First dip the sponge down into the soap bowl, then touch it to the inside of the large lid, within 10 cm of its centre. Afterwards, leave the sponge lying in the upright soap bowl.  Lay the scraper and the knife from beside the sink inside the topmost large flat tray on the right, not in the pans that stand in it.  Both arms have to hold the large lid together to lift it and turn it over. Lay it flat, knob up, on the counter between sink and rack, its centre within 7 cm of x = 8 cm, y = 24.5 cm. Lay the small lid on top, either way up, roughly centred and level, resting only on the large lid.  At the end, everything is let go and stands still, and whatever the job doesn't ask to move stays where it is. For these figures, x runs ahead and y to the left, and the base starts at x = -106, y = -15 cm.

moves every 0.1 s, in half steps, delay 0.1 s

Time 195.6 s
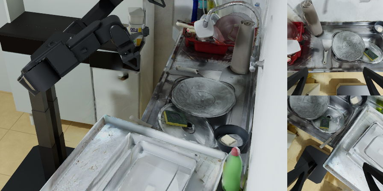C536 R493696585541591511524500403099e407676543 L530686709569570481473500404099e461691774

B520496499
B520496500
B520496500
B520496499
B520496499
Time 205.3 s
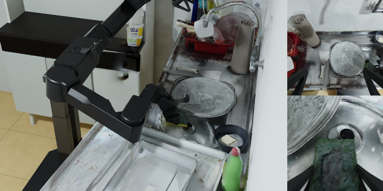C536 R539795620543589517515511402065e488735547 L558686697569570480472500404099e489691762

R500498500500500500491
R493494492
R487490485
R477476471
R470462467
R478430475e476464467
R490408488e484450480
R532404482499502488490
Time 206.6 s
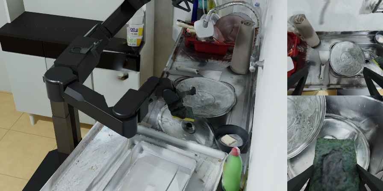C536 R546775606546588513511509401065e482722541 L558686697569570480472500404099e489691762

R564466448495512491490e498490499
R562470447496512493490e500494500
R563474451498512494490
R563470451498512492490
R566464454498510492490
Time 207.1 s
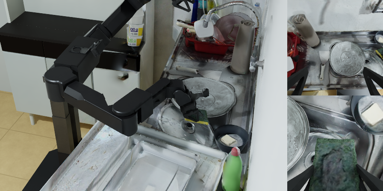C536 R560771594551586506504505400065e482720541 L558686697569570480472500404099e489691762

R564470456496508493490
R568478453496510493490
R564482454498510494490
R565486452496508495490e516510518
R567490450496508495490e519512522
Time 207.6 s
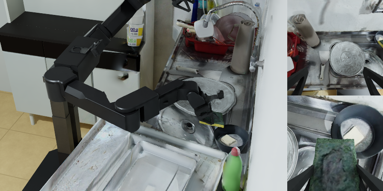C536 R577766583556583499499500400065e485719545 L558686697569570480472500404099e489691762

R562498455503510497490
R556512457502508499490
R550512463499508498490
R541510467499508498490
R533510476
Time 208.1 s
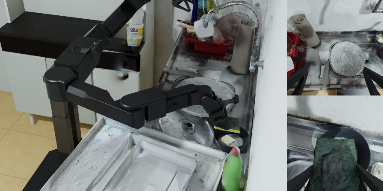C536 R589765574558582497495500400065e489720550 L558686697569570480472500404099e489691762

R525510478
R516508485
R512512490
R512514497
R512516497
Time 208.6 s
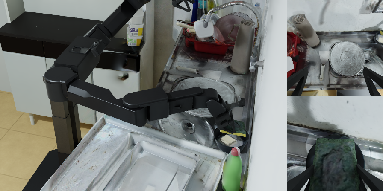C536 R594767570558581496493500400065e491720553 L558686697569570480472500404099e489691762

R512516497
R513514494500502500490
R511514495
R508512498
R504508501
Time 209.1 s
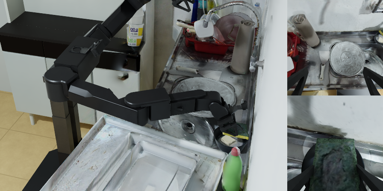C536 R596769568558581496493500400065e492721556 L558686697569570480472500404099e489691762

R501506504
R500506506
R500506506
R500506506
R500504506
R500502506
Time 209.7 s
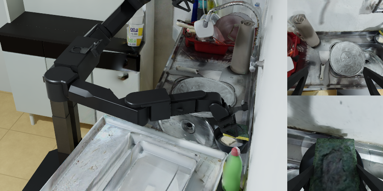C536 R596769568558582496492500400064e493722556 L558686697569570480472500404099e489691762

R502500506
hold
hold
hold
hold
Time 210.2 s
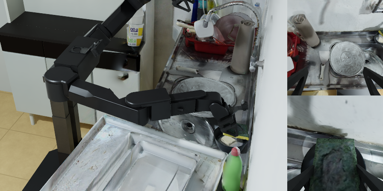C536 R597769569558581496493500400064e493722556 L558686697569570480472500404099e489691762

hold
R492502500
R482506503
R484506503
R491504498
R497518497
R497532497
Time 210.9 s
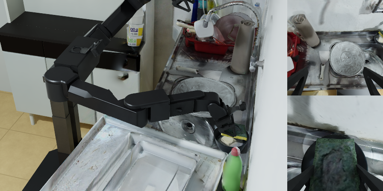C536 R595770569558581496493500400064e492723554 L558686697569570480472500404099e489691762

R495552497
R494558495
R496546495
R498534494
R496524495
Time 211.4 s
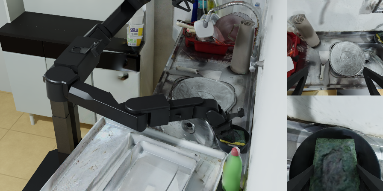C536 R595779570559581496493500400064e492728554 L558686697569570480472500404099e489691762

R494520495
R494518495
R496518495
R494500495
R496482495
R497442497
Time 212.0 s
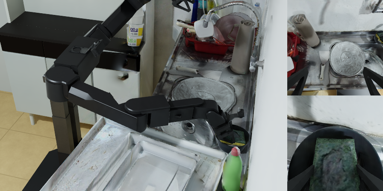C536 R595780570558581497493501400064e492728554 L558686697569570480472500404099e489691762

R501402496e491460490
R502396520499494490490e490464488
R501412554504488486490
R493450556502486491490
R491468563502484493490
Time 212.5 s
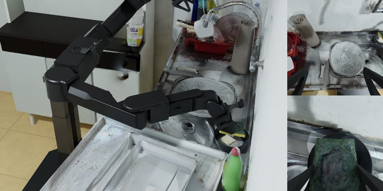C536 R593769574558581498496500400064e491724553 L558686696569570480472500404099e489691762

R490472572502482493490
R488474581504480491490
R490478559502486493490
R488482560503486495490
R489486570503482495490
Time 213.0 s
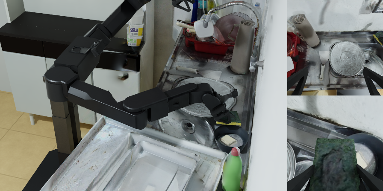C536 R591767587561579506508501400064e491724553 L558686696569570480472500404099e489691762

R486488587502478493490e507518508
R489490570503484495490e507516508
R487504570505484496490
R486508568503484495490
R482516582503480495490
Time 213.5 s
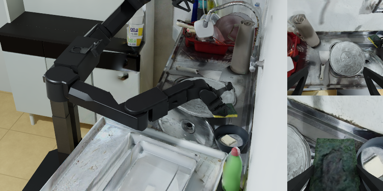C536 R589768601563576514519502402064e492728554 L558686696569570480472500404099e489691762

R485510565501484498490
R487508562501484496490
R491508563500484494490
R483518580501480496490
R487512562501484496490e509524518
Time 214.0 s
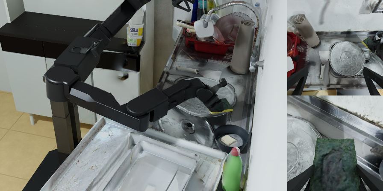C536 R586772616563574523532503405064e494732558 L558686696569570480472500404099e489691762

R486510558501486496490e507524517
R487514564503486495490
R486514581502480493490
R485506565501484496490
R487508556501486496490
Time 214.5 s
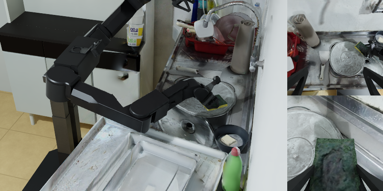C536 R583779632562572533544503410064e497739563 L558686696569570480472500404099e489691762

R490510559500484494490
R484520575501482496490
R488514558501488498490
R491514548501488496490e507520525
R495516549500486494490
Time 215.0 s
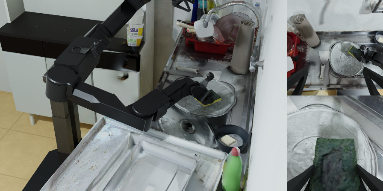C536 R580783645560569540555501416064e499742569 L558686697569570480472500404099e489691762

R492524565503486497490
R494510552501490498490
R498512530
R503522516499498496490
R501532516
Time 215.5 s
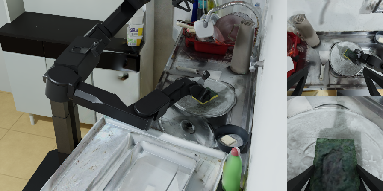C536 R578788656558567547562501421064e500746575 L558686697569570480472500404099e489691762

R499526517
R501510512
R502504508
R504508505
R500512508
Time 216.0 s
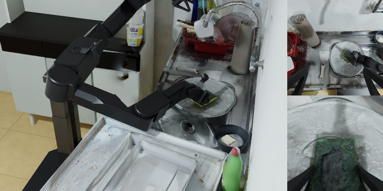C536 R577793659558566547562501422064e500749577 L558686697569570480472500404099e489691762

R500516506
R500518506
R498522509
R498522507
R495520510
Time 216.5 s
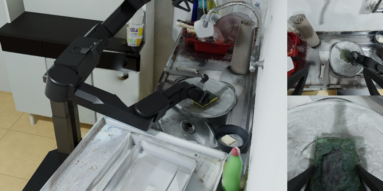C536 R578794659559565547562500422064e500749578 L558686696569570480472500404099e489691762

R493520506
R494520508
R494520508
R494520508
R493518506
R493518506
R493518506
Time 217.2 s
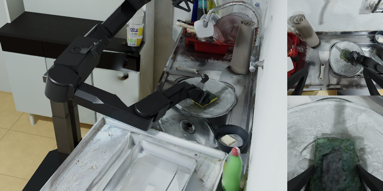C536 R578794659560565547562500422064e500749578 L558686696569570480472500404099e489691762

R493500506
R495482504
R500452492499502504490
R506422477501504502490
R517414451500510500490
R524416426499516496490
R528420417500518494490
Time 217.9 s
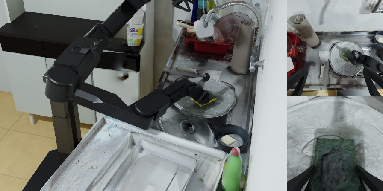C536 R578791655557571542558502418064e500747576 L558686696569570480472500404099e489691762

R523424421501516496490e487472450
R520426425501516498490
R522424425501518496490
R521426421499518496490
R523418422501516496490
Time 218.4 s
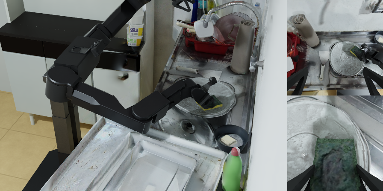C536 R581785637559574531543503410064e498744568 L558686696569570480472500404099e489691762

R523418422501516496490
R523420421499518496490
R520422419499518496490
R522420419501518496490e486468467
R524422416501520496490e487468468
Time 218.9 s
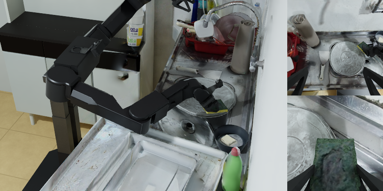C536 R583778621560577521531503405064e496739561 L558686696569570480472500404099e489691762

R525424414498522494490
R524428410497520497490
R525430407499520496490
R524438403499520496490
R523444406499520496490
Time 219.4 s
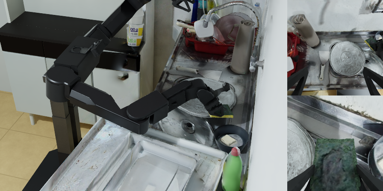C536 R587773604560580511516502401064e494736557 L558686696569570480472500404099e489691762

R523444406499520496490
R523444408499520496490
R523448406499520496490e489478482
R521454408501516496490e489484482
R520458417503514495490
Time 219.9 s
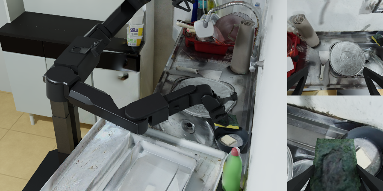C536 R590771586558582501502500400064e492734554 L558686696569570480472500404099e489691762

R514464425501514498490
R511460438501512496490
R511460451500510494490
R510458462500506494490
R508460462500506494490
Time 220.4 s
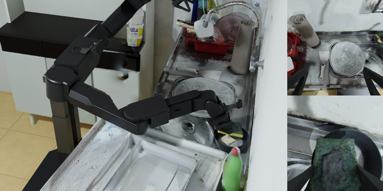C536 R593773576556582497495500400064e492734553 L558686696569570480472500404099e489691762

R508462462500506494490
R508464464500504494490
R506466463500504494490
R507464467500504494490
R507464467500504494490
